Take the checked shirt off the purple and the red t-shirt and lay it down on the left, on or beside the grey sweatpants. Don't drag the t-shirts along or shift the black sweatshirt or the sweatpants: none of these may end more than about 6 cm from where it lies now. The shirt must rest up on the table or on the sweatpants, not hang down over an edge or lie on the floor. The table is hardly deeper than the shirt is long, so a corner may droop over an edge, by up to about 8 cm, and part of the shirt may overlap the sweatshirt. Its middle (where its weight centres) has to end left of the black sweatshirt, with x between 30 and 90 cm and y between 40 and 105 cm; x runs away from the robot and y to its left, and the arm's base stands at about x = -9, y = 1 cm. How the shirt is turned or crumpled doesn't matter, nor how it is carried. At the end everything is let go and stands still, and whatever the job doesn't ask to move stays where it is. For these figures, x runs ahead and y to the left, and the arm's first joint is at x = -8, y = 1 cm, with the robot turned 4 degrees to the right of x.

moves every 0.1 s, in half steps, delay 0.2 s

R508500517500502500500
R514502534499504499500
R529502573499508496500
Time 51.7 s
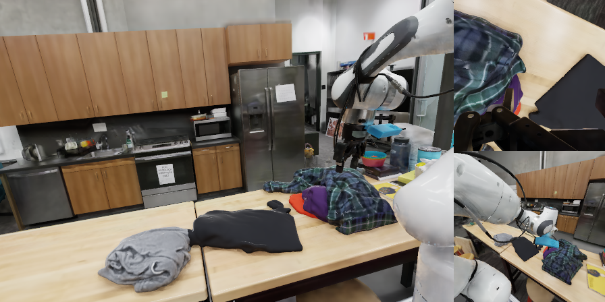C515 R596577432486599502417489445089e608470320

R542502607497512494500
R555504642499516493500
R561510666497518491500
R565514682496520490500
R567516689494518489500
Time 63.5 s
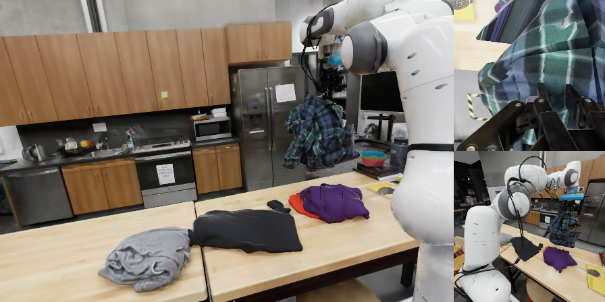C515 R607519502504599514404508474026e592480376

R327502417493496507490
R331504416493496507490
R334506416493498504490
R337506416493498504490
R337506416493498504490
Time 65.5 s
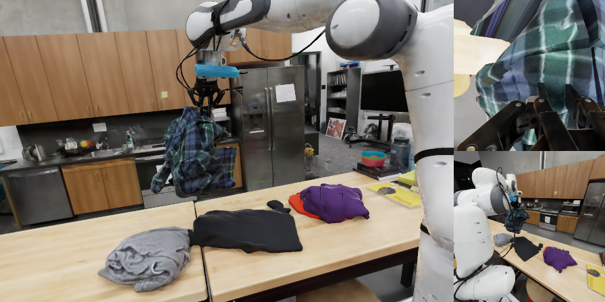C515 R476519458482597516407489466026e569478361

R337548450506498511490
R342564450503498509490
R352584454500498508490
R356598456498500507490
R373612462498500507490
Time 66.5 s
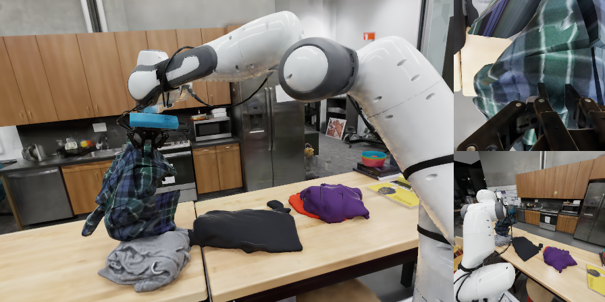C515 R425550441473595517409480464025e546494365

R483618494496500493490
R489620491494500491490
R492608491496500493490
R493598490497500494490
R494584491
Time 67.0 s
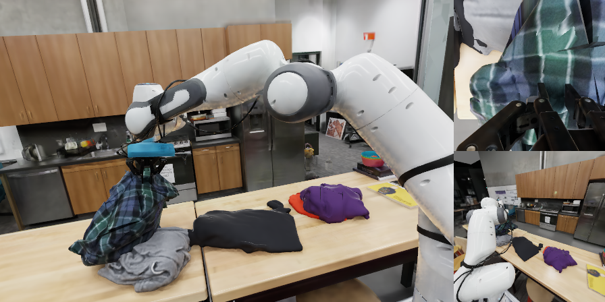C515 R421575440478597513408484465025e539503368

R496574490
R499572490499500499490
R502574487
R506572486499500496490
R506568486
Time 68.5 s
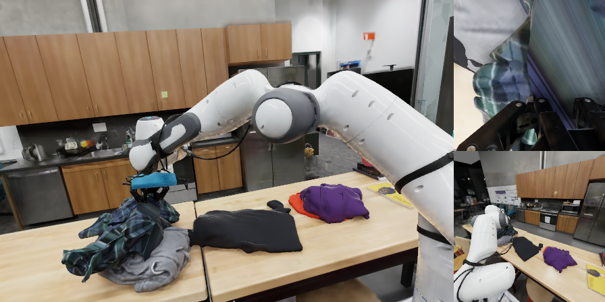C515 R419597440480597513407485465025e534511371

R509500494
R507496499
R507494502
R504496501
R503496503
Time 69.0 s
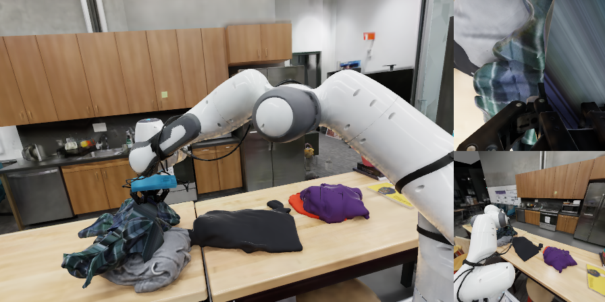C515 R420599439481597512407486465025e534511370

R500498503
R499498504
R499498504
R499498504
R497498503
R497498503
R497498503
R497498503
R497498503
R497498503
R497498503500498500540
R497498503500498500540
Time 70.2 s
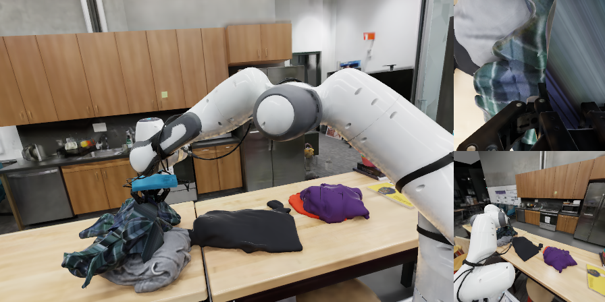C515 R421598439481597512407486465025e534510370

R497498503500498500540
R497502500499498501540
R499504499499498501540
R499504499497498500537
R497504497497500500528
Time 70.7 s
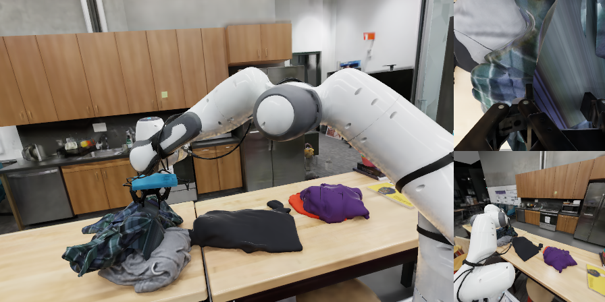C515 R421598439481597513407486465060e534510370

R497504497497500500520
R497504497497500500511
R497504497
R497504497
R497502497
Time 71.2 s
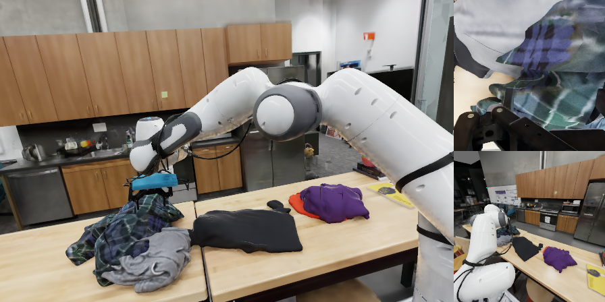C515 R421598439481597513407486465088e534510370

hold
hold
hold
hold
hold
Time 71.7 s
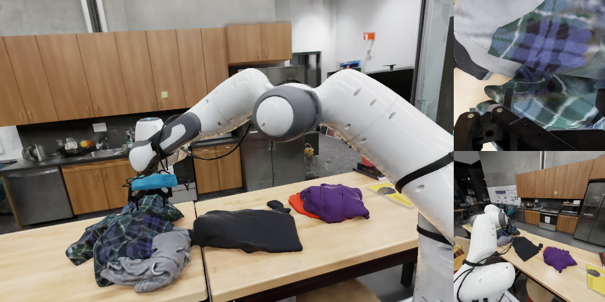C515 R420598439481597512407486465088e534511370

R504480499
R509460494
R520418486
R531382478
R556352457497500494500
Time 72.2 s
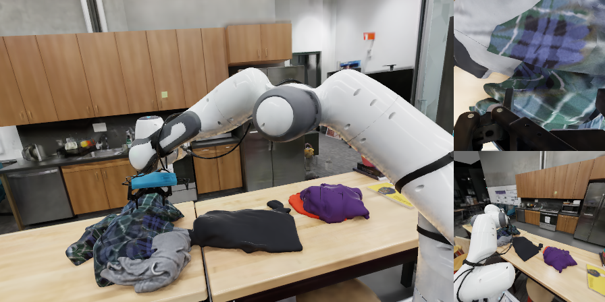C515 R420596439481597512407486465088e535509370

R576340435493500487500
R596346412490500481500
R606356400489500477500
R606376400489502477500
R602390407489504477500
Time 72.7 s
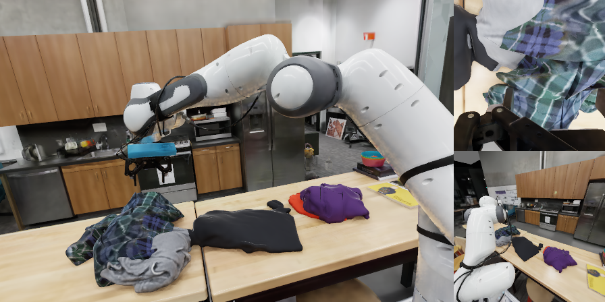C515 R429566430487599507407490464088e542497365

R584420426492504483500
R569442444495506486500
R547474465497508491500
R533494479500508494500
R524506488500508497500
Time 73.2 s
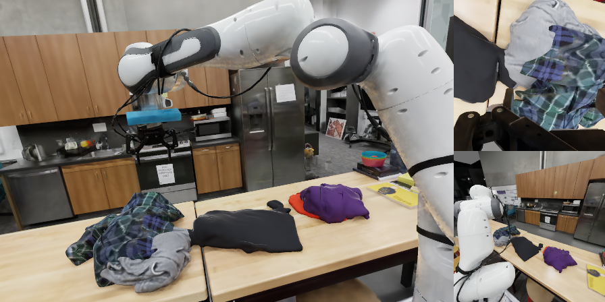C515 R441549418497600501407497462088e549488360

R521508490500508497500
R519504490501508499500
R517500492501508499500
R516500493501506499500
R510500496
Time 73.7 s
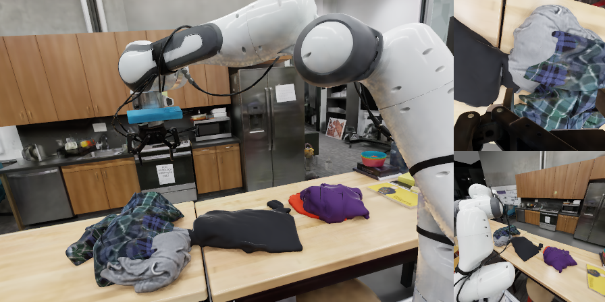C515 R443549417498600500407498464088e550487359

R506502500
R503504503
R498504507
R496504507
R496502507
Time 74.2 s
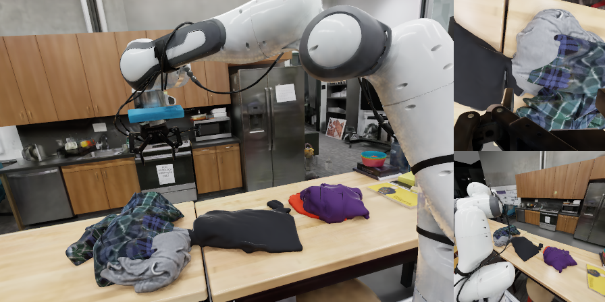C515 R445549416499600500406499466088e552485358

R496500504
R497500503
R497500503
hold
hold
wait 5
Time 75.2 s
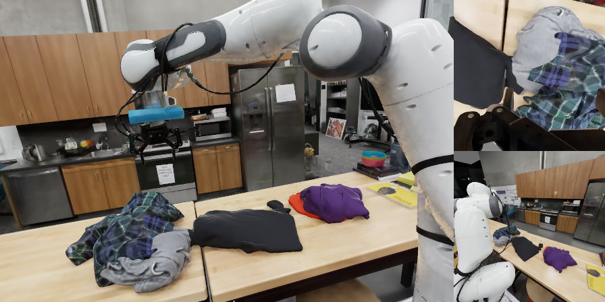C515 R444549416498600501406499466088e552485358

hold
hold
hold
hold
hold
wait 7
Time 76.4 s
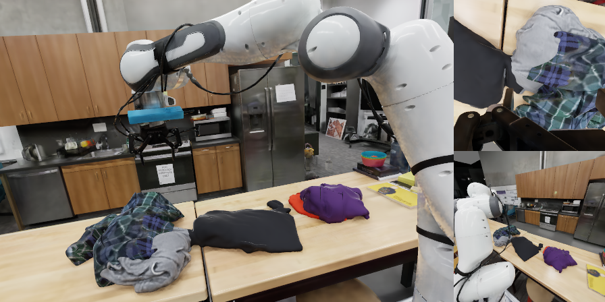C515 R444549416498600501406499466088e552485358

done
